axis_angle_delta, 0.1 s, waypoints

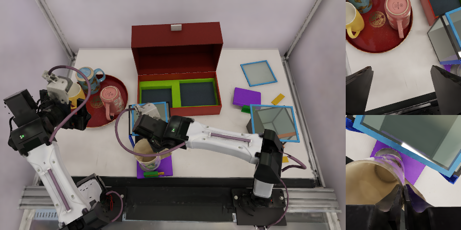R 160 83 176, 44 32 -84, 55 -83 -3, 6. L 214 340 304, 79 -21 -57, -26 -97 0, 86. Camera -174 9 981, 49 2 -87, 1 -100 -1

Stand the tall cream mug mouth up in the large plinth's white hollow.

right position: 0.3 0.9 -0.9; rotation: 0.78 -0.35 -0.52 3.1; gripper: 0.1
left position: 0.0 0.0 0.0; rotation: 0.85 -0.21 0.49 0.2; gripper: 8.6
